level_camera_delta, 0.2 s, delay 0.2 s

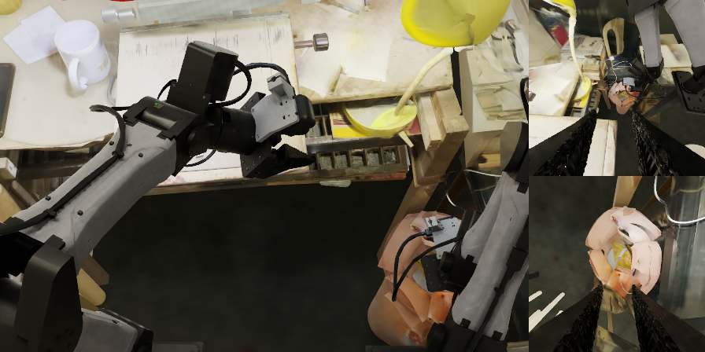R 331 1043 331, 11 94 32, 98 -16 14, 41. L 39 663 394, 83 54 13, 13 3 -99, 49. Camera 854, -2 89 46, 100 2 0

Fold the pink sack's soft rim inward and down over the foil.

R545432491500507518529 L500500500500500500501
